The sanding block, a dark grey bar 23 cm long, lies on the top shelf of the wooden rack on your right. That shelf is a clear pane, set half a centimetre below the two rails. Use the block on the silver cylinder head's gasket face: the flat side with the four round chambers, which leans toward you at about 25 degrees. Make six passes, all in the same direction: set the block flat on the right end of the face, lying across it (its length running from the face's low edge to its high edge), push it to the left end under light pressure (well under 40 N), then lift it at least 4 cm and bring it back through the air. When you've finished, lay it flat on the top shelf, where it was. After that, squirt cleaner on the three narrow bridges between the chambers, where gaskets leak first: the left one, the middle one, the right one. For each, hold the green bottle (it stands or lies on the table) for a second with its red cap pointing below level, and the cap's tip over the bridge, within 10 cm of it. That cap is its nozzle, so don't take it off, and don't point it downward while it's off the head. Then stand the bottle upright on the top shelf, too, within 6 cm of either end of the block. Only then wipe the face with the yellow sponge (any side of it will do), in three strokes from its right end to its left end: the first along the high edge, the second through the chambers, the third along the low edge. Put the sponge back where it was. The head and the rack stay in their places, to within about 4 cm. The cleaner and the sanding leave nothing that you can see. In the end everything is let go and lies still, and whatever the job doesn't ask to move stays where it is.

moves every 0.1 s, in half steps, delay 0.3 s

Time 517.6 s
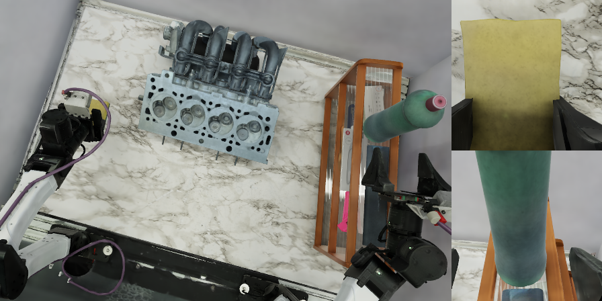C582 R589663274513487598599501488087 L401744312510565575598506482057

L429520565492440495500
L438530556492442495500
L445540546492444497500
L458540531494456500500
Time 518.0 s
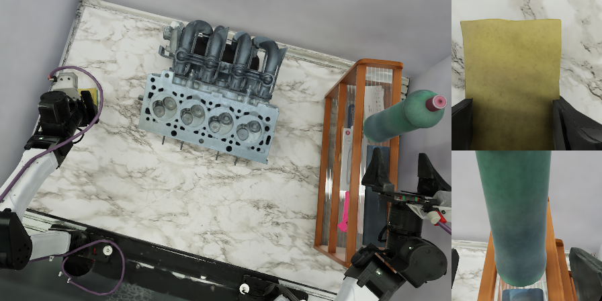C582 R589663274513487598599501488087 L391749323491569572599502510057

L466534524498470502500
L470528522502480504500
L470522526506486504500
L474506528510490505500
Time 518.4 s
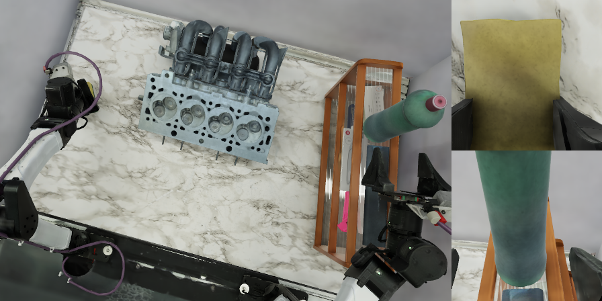C582 R589663274513487598599501488087 L386758329479574564595500531057

L474498524508490507500
L477496514506492506531
L479496511504492506531
L479494511504492506524
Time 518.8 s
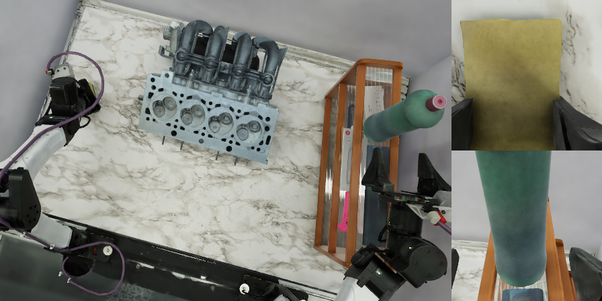C582 R589663274513487598599501488087 L385763330478574563594499534057

L479492509504492506500
L481490511504492506500
L487488511504494504500
L493488512
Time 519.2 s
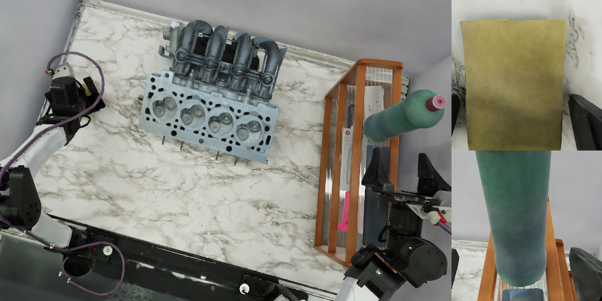C582 R589663274513487598599501488087 L385764331476574563594500535087

L502464500
L507442486
L512406471
L519368457
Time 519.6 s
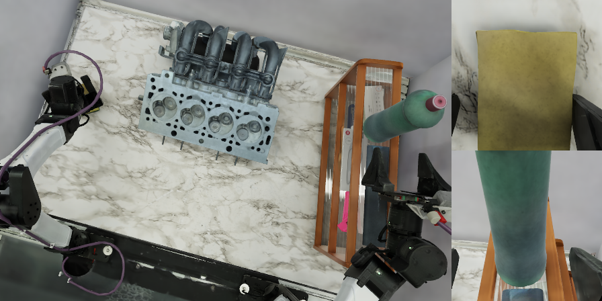C582 R589663274513487598599501488087 L383763332473573563593502538087

L518380467
L516420473
L514476473494504500500
L510512469488504499500
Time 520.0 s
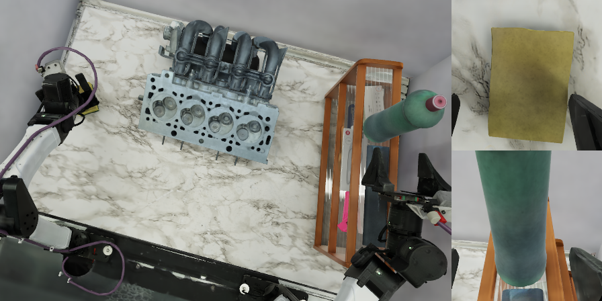C582 R589663274513487598599501488087 L382755330472573563592502539087

L512512473488504499500
L512508477492504499500
L511506481492504499500
L509502487
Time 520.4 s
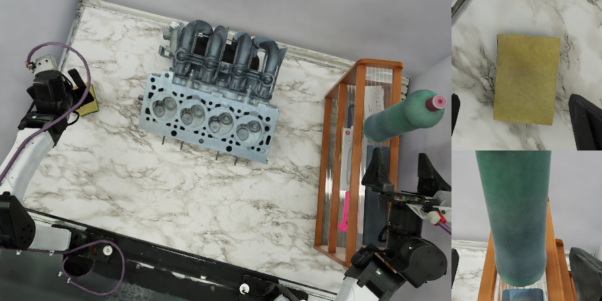C582 R589663274513487598599501488087 L383744330471570566592501540087

L505500490
L500496494
L502496498
hold
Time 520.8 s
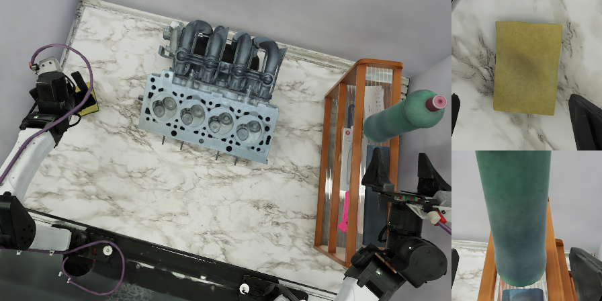C582 R589663274513487598599501488087 L384746328472572563592502539087

hold
hold
hold
hold
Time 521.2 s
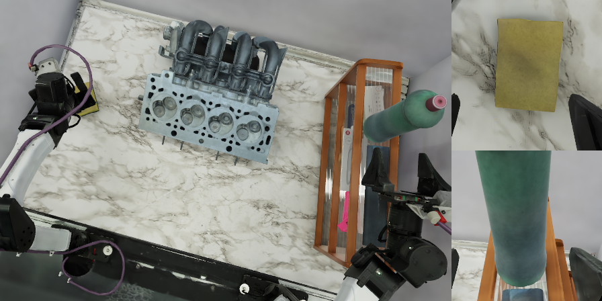C582 R589663274513487598599501488087 L384745327472572563592502539087

hold
hold
hold
hold
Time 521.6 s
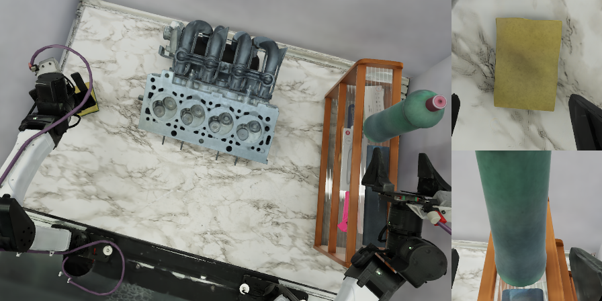C582 R589663274513487598599501488087 L384745327472572563592502538087

hold
hold
hold
hold
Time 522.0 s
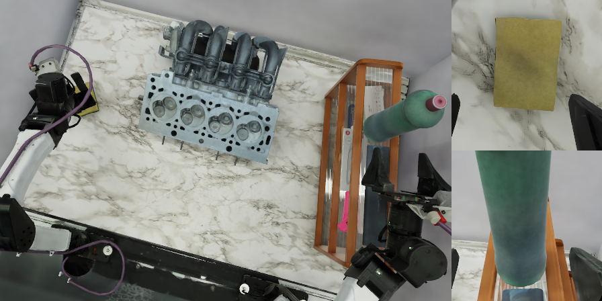C582 R589663274513487598599501488087 L384745327473573563592502538087

hold
hold
hold
hold
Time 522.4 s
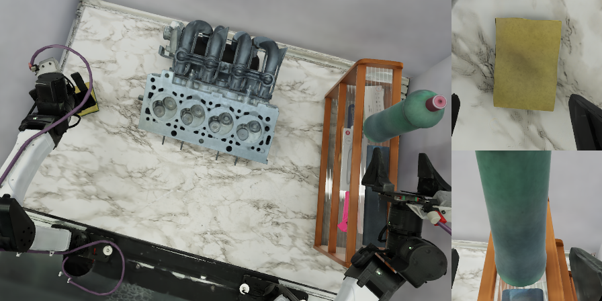C582 R589663274513487598599501488087 L384745327473572563592502538087

done
